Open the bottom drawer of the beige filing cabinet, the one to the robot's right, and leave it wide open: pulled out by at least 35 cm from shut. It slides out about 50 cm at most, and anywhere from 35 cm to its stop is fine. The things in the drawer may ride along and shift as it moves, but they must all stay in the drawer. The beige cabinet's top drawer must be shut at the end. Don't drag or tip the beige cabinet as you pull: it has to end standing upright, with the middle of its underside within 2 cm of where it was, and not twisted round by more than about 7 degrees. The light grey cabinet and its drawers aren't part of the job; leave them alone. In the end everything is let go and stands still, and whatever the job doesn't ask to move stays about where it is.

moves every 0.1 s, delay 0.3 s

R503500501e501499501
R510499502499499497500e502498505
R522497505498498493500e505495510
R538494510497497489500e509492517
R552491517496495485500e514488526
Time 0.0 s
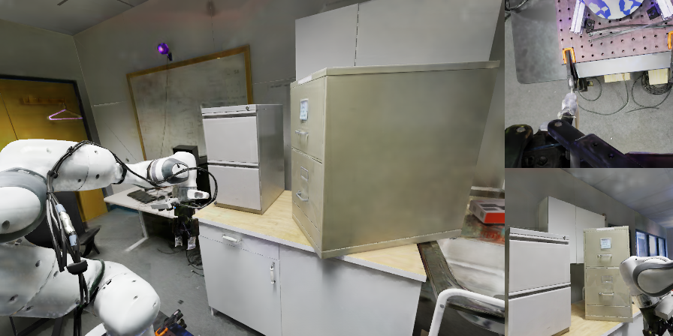C515 R428613410500592460425526561083e381529330

R564487524495494482500e518486534
R574485530494493480500e523484542
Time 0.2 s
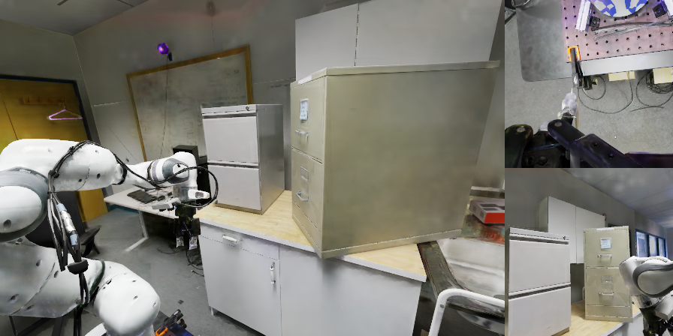C515 R430613410503591459425529560083e381529331

R582482536494492478500e527484548
R588480543493490476500e531485553
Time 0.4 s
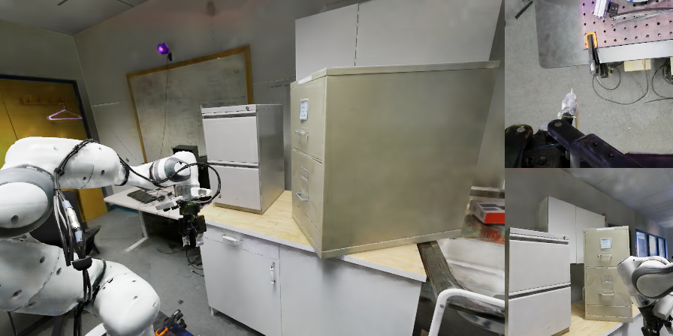C515 R438612411512590458426536557083e383528333

R592479550493488475500e535487556
R593478558493486475500e538490559
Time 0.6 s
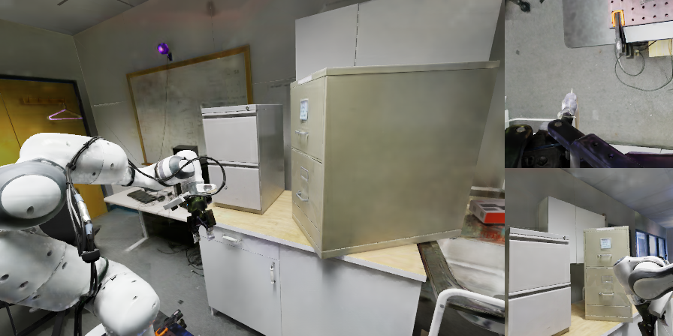C515 R448610414524587456428546552083e386526337

R593479564493485475500e541493560
R592481570494483476500e543497560
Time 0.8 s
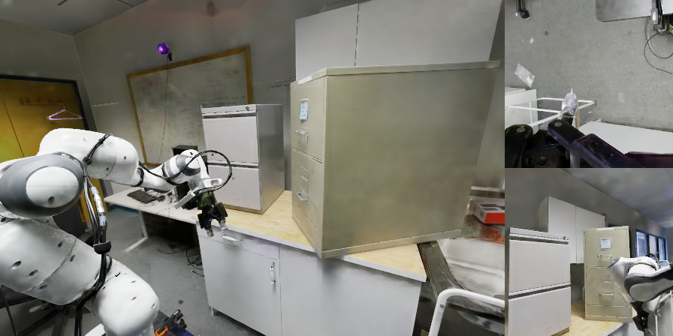C515 R462607419537581456432557546083e389524343

R589484574494482477500e545501559
R585487577494481478500e546505557
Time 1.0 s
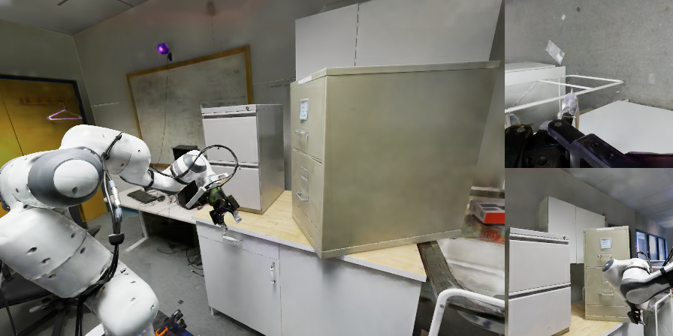C515 R475603427552574456437567539083e394522351

R579491579495480480500e546509555
R572495579495480482500e546513551
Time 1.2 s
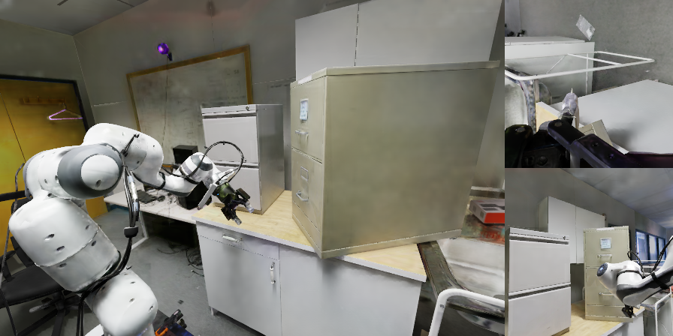C515 R489600436565564459443577530083e400522358

R566499576495480484500e544516547
R559502573496480485500e542518543
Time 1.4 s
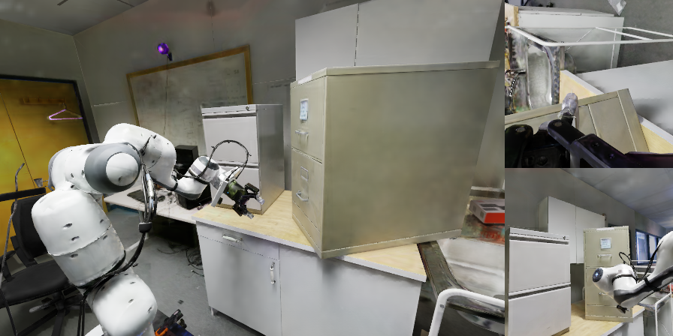C515 R501597446576554465450584521083e406522366

R551506568496481487500e540519538
R544508562497483490500e536519533
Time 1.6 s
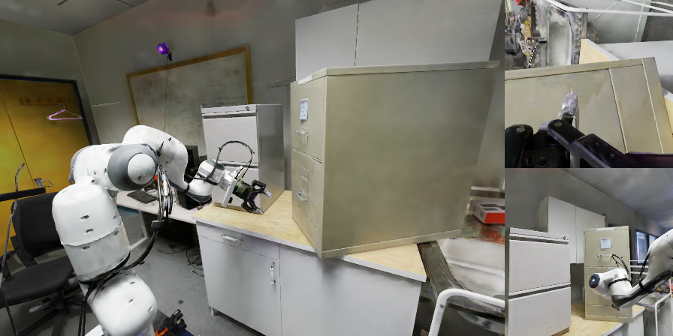C515 R511596457585545472457589513083e412524373

R536509555497485492500e532518528
R529508547498487493500e527517523
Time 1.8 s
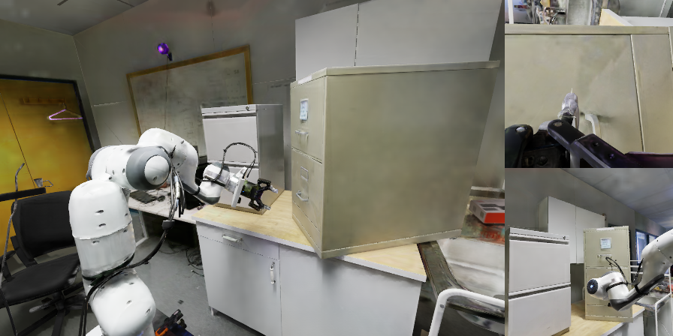C515 R520597467591537480464593506083e417526379

R523507538499490495500e522514518
R516505527500492497500e516510512
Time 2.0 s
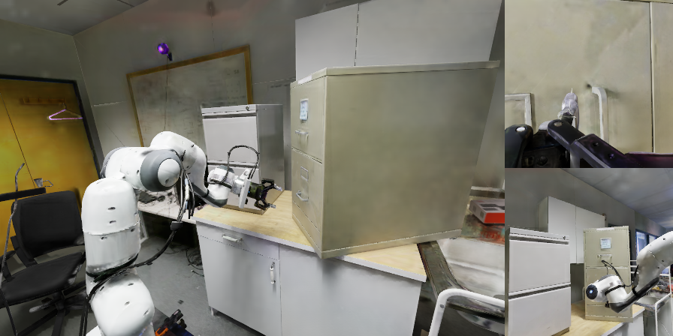C515 R526598475594531487469595500083e422528383

R510502518501495499500e510506507
R507500512501497499500
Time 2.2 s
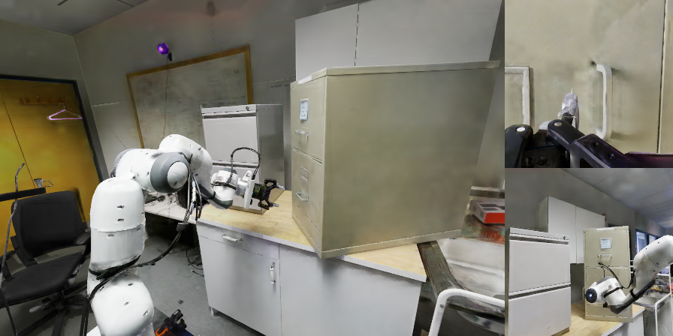C515 R529599481596527492472596497083e425530386

R505498508
R504498507
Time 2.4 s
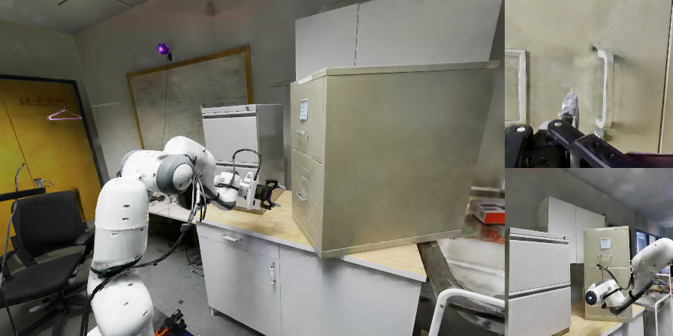C515 R531601484596526495474596495083e427532388

R503499506
R503499506
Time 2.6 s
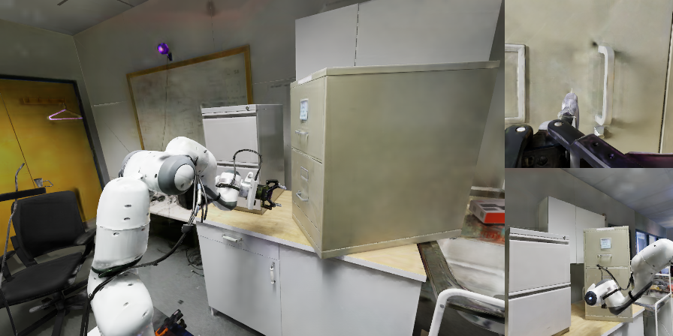C515 R532601485597526496474596495083e428532388

R503500505
R503501503
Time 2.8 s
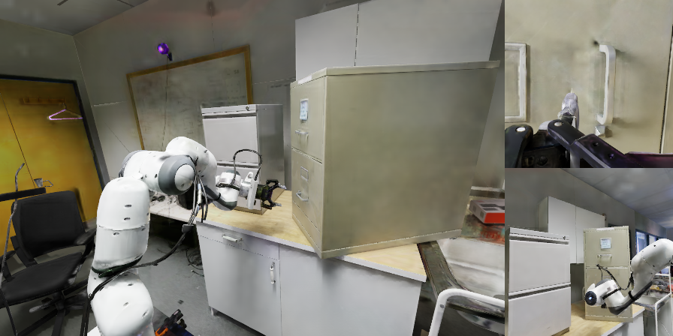C515 R532601485597525496475597495083e428532389

R502501502
hold
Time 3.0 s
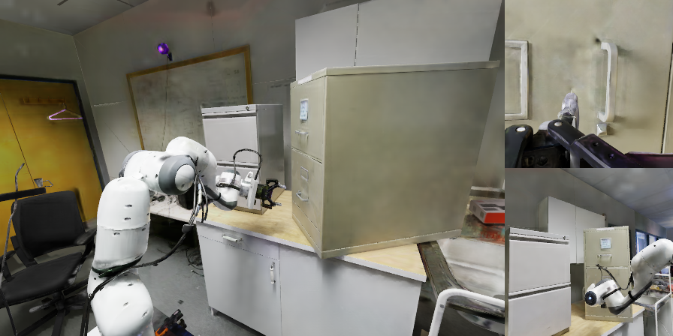C515 R532600486597525497475597495083e428532389

hold
hold
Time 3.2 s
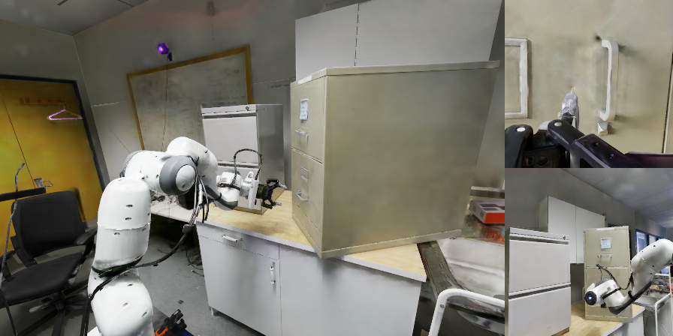C515 R533600487597525497475597495083e429533389

hold
hold
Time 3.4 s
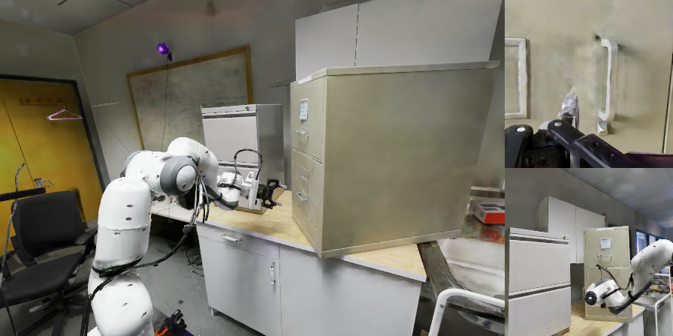C515 R533601487597525497475597495083e429533389

hold
R514501498500500500460
R525502498501500501460
R533504498501500501460
R533505498500500501467
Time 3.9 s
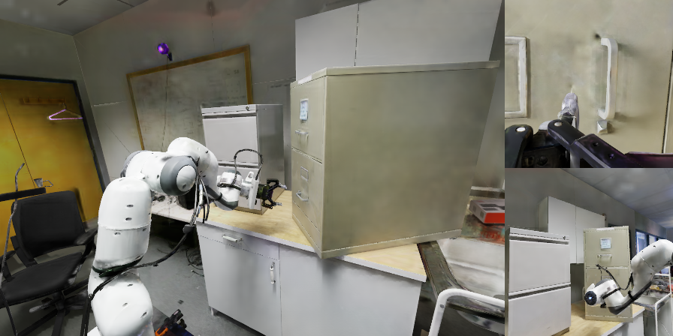C515 R533601487597525498475597495081e429533389

R529505500499500500476
R522505502499500500485
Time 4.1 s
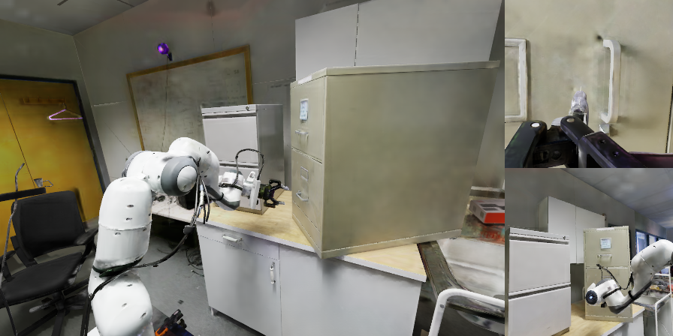C515 R536600487597526498474597496065e430533389

R517504503499499500494
R514503503
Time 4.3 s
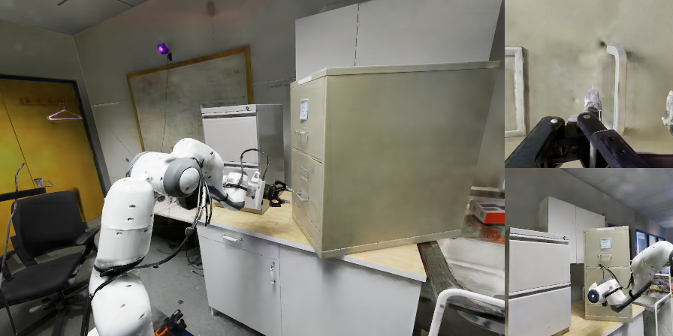C515 R541601486597526498474597497047e432534389

R513502502
R512502501
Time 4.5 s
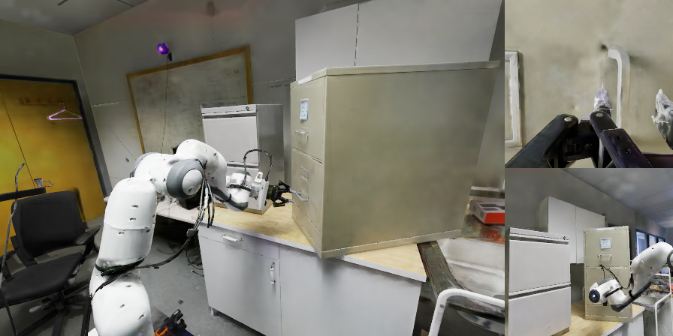C515 R544602486597526498474597497037e434535390

R512502501
R512502501
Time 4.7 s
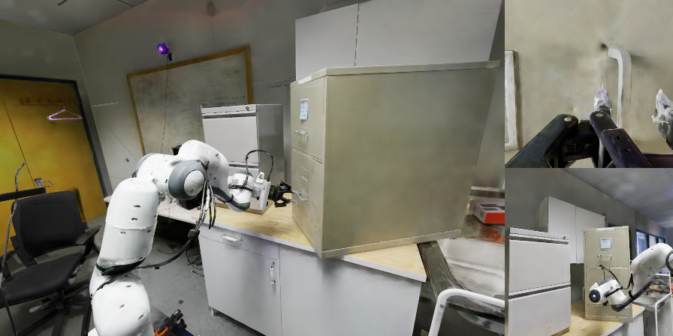C515 R546602486597526498474597497037e435536390

R509502501
R506501501
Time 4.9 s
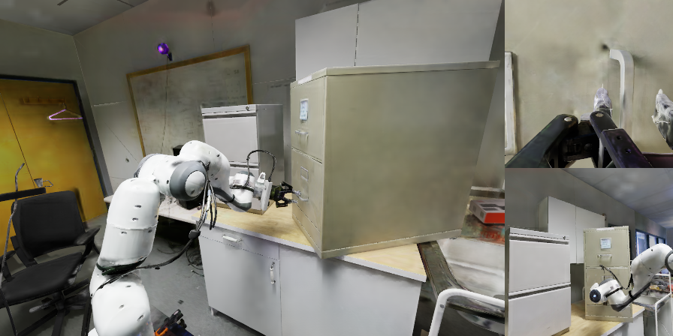C515 R547603486597526498474597497037e436536391

R504500501
R502500501
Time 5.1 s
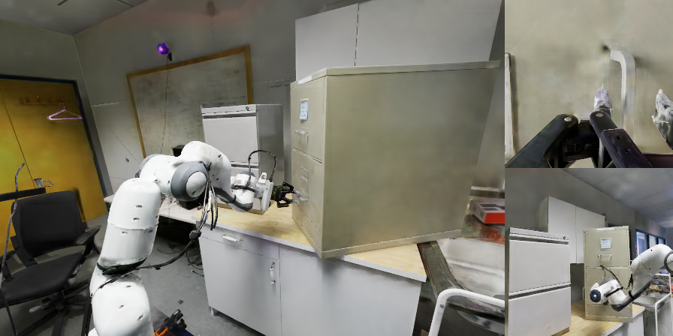C515 R549603486597526498474597498037e436537391

R502499500
hold
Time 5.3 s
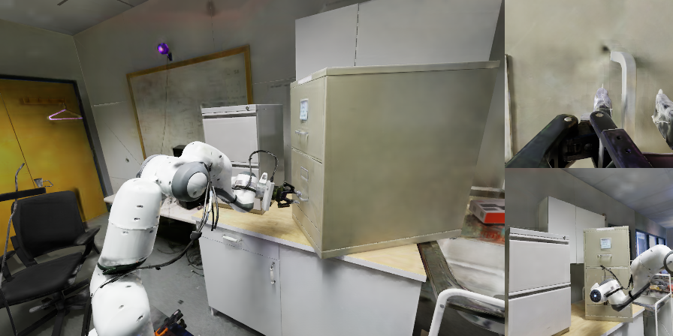C515 R549603486597526498474597498037e437537391

hold
hold
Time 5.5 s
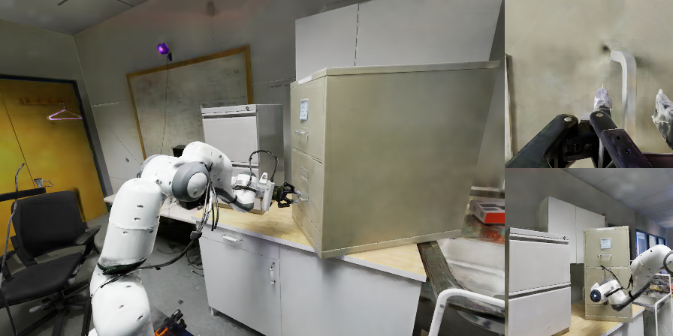C515 R550603486597526498474597498037e437537391

hold
hold
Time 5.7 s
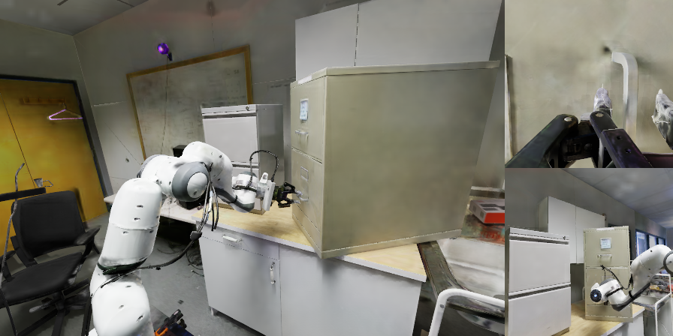C515 R550603486597526498474596497037e437537391

hold
hold
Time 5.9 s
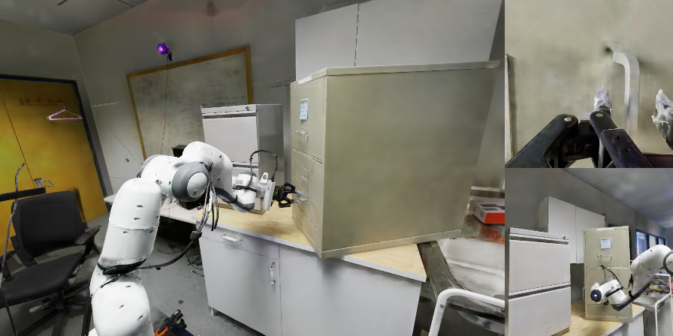C515 R550603486597526498474596496037e437537391

hold
hold
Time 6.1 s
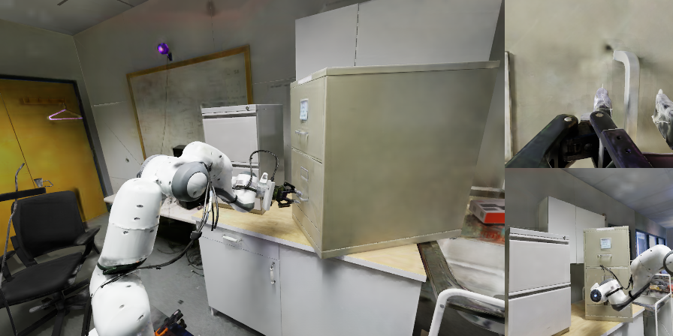C515 R550603486597526499474596496037e437537391

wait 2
R500501500500501500463
R499501500500501500463
R499500500500501500467
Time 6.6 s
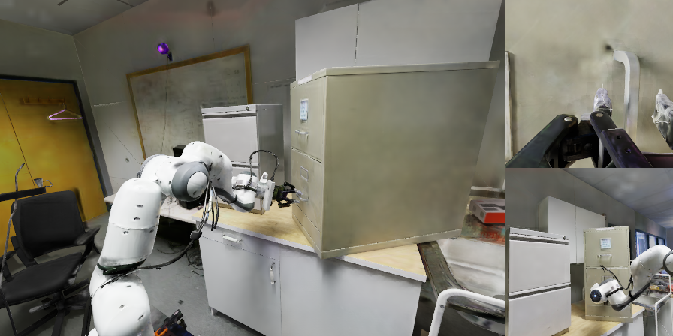C515 R550603486597526499474597496037e437537391

R499500499500501500476
R498500499500501500485
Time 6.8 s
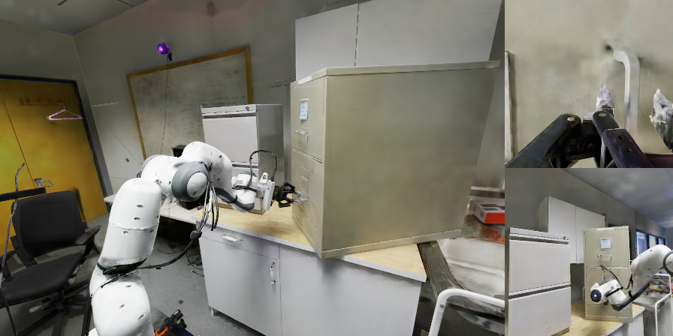C515 R550603486597526499474597496029e437537391

R497501498500500500488
R494501498500500500488
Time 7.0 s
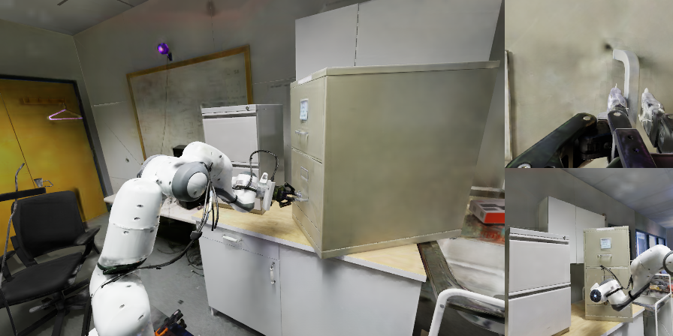C515 R550603486597526499474597496013e437537392

R491502498500500500488
R480501496
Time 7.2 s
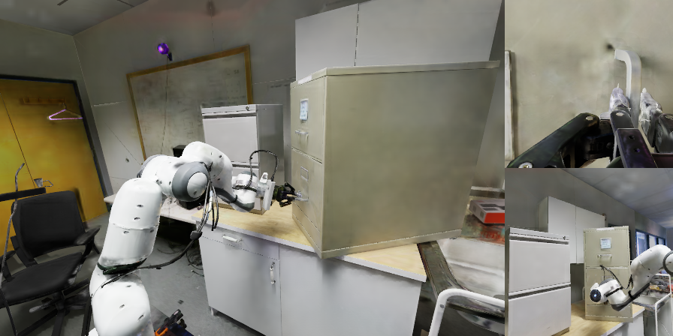C515 R550603486597526498474597496012e437537392

R469502494
R454502492
R440502489
R436502489
R428502487
R425502487
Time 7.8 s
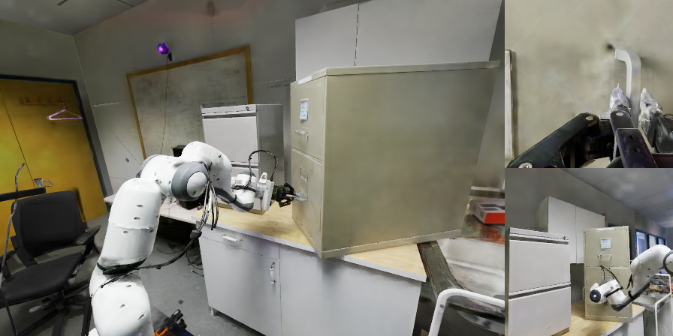C515 R548603486597525498475597495012e436537391

R422502486
R434502488
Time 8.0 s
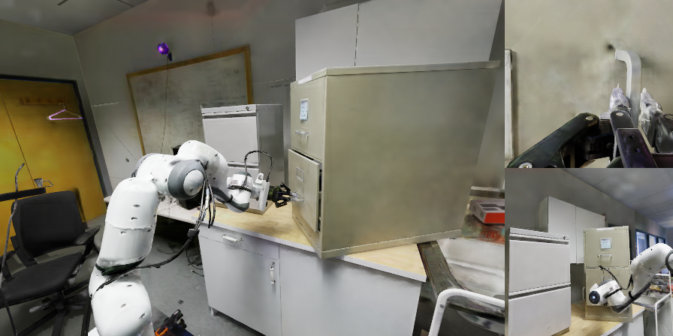C515 R543603485597525497475597495012e433535390

R433502488
R433501488
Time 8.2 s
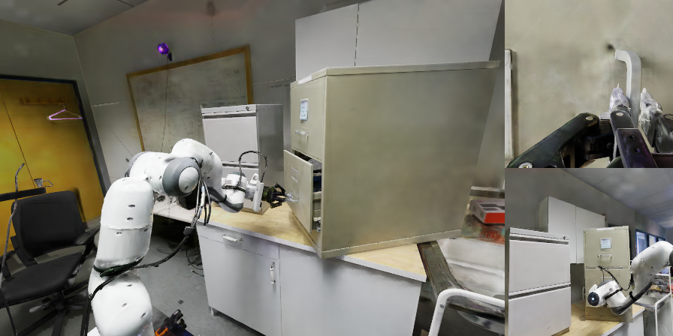C515 R536603484597525497475597495012e430533389

R430501487
R437501488
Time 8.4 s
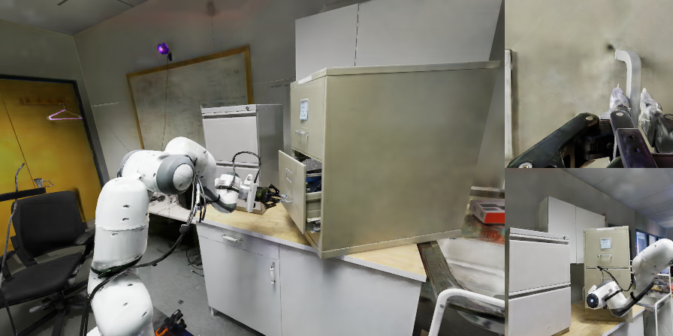C515 R529603483597525497475597495012e427531387

R435501488
R433501487
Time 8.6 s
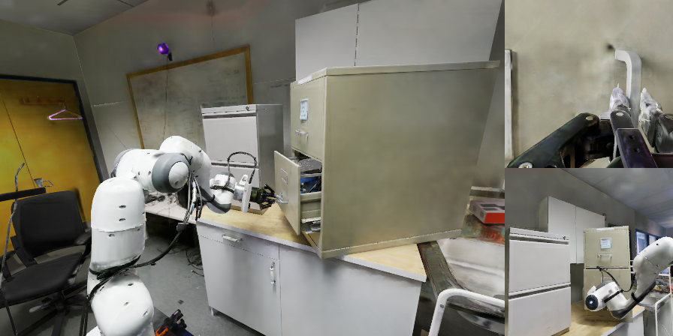C515 R524603482597525497475597495012e424530386

R430501487
R437501488
